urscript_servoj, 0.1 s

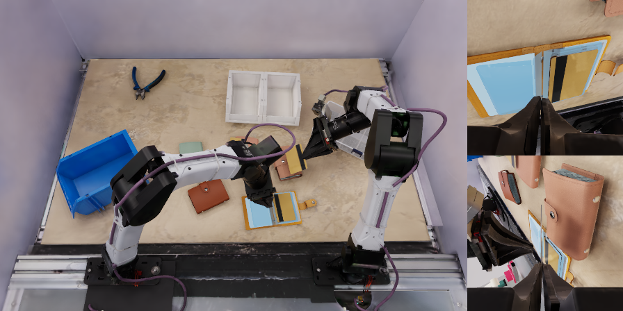R joints -6 127 91 -78 -56 -27, 322 -204 81, -14 85 -51, 6 -51 -86, 0. L joints -57 115 81 -38 8 -66, 185 -90 44, 4 -34 -94, 13 -93 34, 0. Camera -162 10 959, 48 0 -88, 0 -100 0
servoj([-0.1091, 2.2119, 1.5924, -1.3606, -0.9795, -0.4735]) # right
rq_move(254) # right
servoj([-1.0018, 2.0012, 1.4206, -0.6617, 0.1318, -1.1605]) # left
rq_move(255) # left

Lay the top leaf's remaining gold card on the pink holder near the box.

rq_move(255) # right
servoj([-1.0032, 2.0028, 1.4226, -0.6521, 0.1375, -1.1613]) # left
